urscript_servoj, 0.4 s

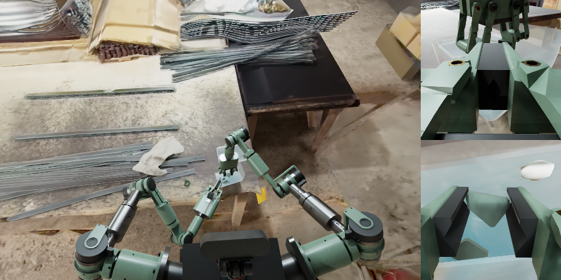R joints 156 -102 -100 -47 14 108 28, 499 -60 18, 0 -1 -100, 11 -99 1, 28. L joints 24 92 49 -99 27 104 -138, 415 -3 79, 85 -51 -12, -51 -86 1, 0. Camera -117 48 1321, 55 -1 -84, -6 -100 -2
servoj([2.7203, -1.7800, -1.7539, -0.8200, 0.2529, 1.8783, 0.4949]) # right
rq_move(159) # right
servoj([0.4211, 1.6130, 0.8511, -1.7325, 0.4680, 1.8209, -2.4172]) # left
rq_move(255) # left

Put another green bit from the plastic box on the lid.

servoj([2.7288, -1.7782, -1.7499, -0.8305, 0.2571, 1.9022, 0.4970]) # right
rq_move(179) # right
servoj([0.4217, 1.6130, 0.8511, -1.7318, 0.4689, 1.8211, -2.4172]) # left
